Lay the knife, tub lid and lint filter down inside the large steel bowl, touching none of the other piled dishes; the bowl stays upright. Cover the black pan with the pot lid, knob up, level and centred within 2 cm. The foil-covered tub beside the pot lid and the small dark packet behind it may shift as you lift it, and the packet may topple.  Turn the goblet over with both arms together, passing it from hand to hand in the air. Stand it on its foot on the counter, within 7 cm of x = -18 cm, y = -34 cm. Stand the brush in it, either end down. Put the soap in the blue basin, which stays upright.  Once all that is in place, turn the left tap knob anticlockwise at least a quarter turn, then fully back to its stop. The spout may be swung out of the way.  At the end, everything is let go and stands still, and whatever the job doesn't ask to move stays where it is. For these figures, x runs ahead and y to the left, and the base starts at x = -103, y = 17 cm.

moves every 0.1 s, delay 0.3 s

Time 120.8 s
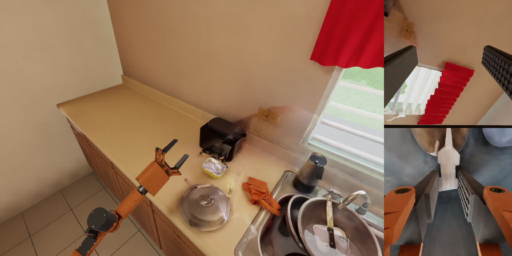C535 R735684290500600500435500424022e671607248 L492613384563471572451413508071e405653257 E500536

R496450495
R494451491
R491451489
R490452487
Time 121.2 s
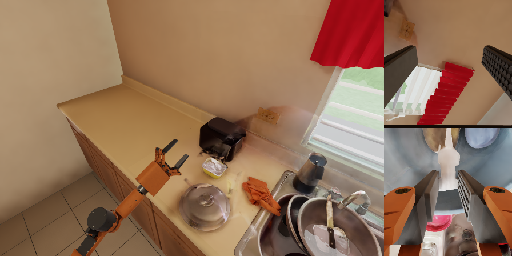C535 R734667289500600500435500424022e673603247 L492613384563471572451413508071e405653257 E500536

R490453487
R495472492
R499492498
hold
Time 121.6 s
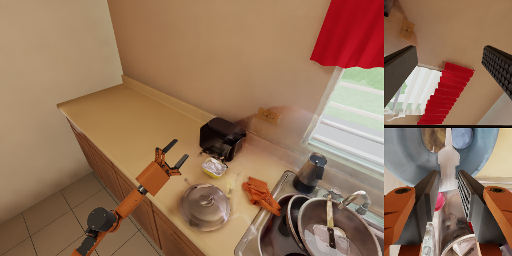C535 R730644285500600500435500424022e677597243 L492613384563471572451413508071e405653257 E500536

hold
hold
hold
R500501498499499500490e500500499
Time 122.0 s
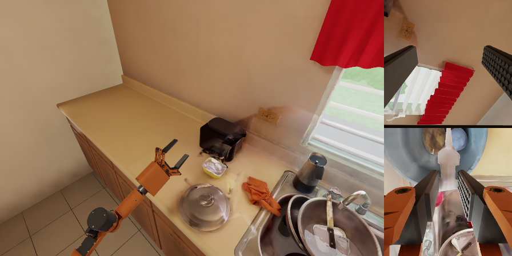C535 R730638283501600501434501425022e678594242 L492613384563471572451413508071e405653257 E500536

R498501495498496500490e500499496
R495501490497493501490e500499492
R492501484496489501490e501498488
R490500479494486502490e501497484
R488500474493483503490e501495481
R486500471492480504490e501494479
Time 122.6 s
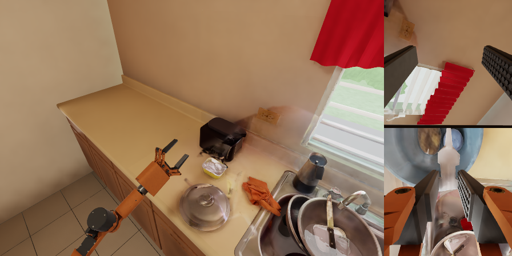C535 R728639280500600497441497420022e678594239 L492613384563471572451413508071e405653257 E500536

R483498467490478505490e501491477
R481496464489476506490e501488476
R480494462488474507490e501485475
R478492461487473509490e502482476
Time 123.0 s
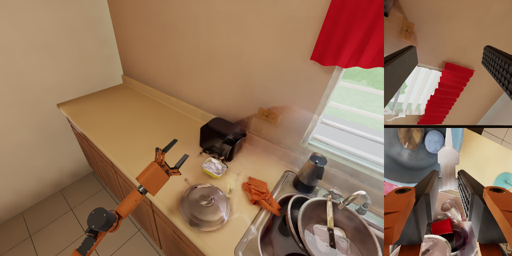C535 R724640271497599488461487409022e678592233 L492613384563471572451413508071e405653257 E500536

R476489459486472512490e502480478
R475486459486471514490e502478480
R475484460485472516490e502476483
R474482459484473517490e502474485
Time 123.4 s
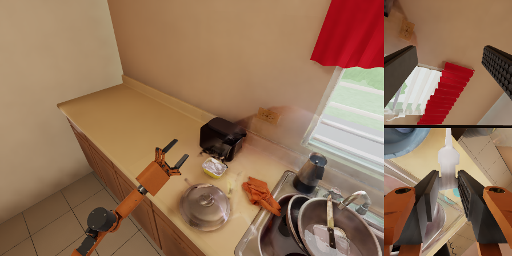C535 R714637254494594467506467406022e679585222 L492613384563471572451413508071e405653257 E500536

R474479461485474519490e501473487
R475477462484475521490e501473491
R476475464484477521490e502474495
R477474468485479522490e501475497
